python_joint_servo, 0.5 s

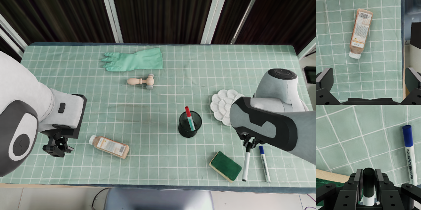R joints -12 11 4 -138 -9 129 -33, 405 -324 94, -34 -7 -94, -20 -97 14, 15. L joints -1 -41 1 -153 -1 113 46, 336 247 322, 1 -3 -100, -100 1 -1, 85. Camera 191 -7 873, 41 5 -91, 8 -100 -2
right.servo_j([-0.202, 0.189, 0.069, -2.401, -0.158, 2.246, -0.571])
right.gripper.move(0.015)
left.servo_j([-0.012, -0.707, 0.016, -2.664, -0.020, 1.974, 0.804])
left.gripper.move(0.085)

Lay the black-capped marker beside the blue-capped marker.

right.servo_j([-0.264, 0.324, 0.072, -2.343, -0.176, 2.294, -0.881])
right.gripper.move(0.000)
